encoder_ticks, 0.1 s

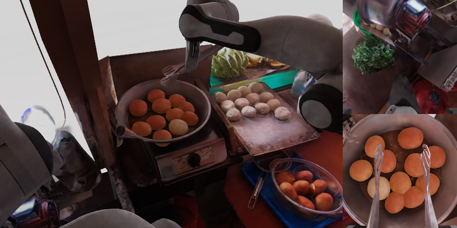R joints 37 27 -13 -72 12 104 -7, 626 41 408, 4 13 -99, 97 -26 1, 55. L joints 32 -59 15 -153 13 95 35, 154 512 408, 0 -1 -100, 75 -66 0, 78. Camera -242 279 983, 72 -15 -67, -20 -98 0
2470,2357,1898,1227,2185,3228,1971,55,2411,1376,2220,304,2194,3126,2442,78

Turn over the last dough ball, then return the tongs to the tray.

2471,2350,1900,1218,2186,3232,1972,54,2411,1376,2220,304,2194,3126,2442,78
